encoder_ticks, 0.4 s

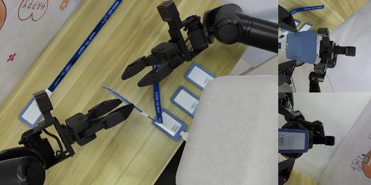R joints 18 -34 5 -115 -73 36 49, 310 -45 267, 28 94 19, 57 0 -82, 92. L joints -36 42 -40 -103 75 71 -47, 286 -3 240, -37 -89 -27, -53 -3 84, 68. Camera 204 52 1020, 9 -12 -99, -81 -59 0
2247,1662,2107,740,1214,2458,2605,92,1639,2531,1589,874,2897,2860,1518,68

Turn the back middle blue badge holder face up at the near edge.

2247,1662,2107,740,1214,2458,2605,92,1597,2559,1538,860,2879,2829,1474,57
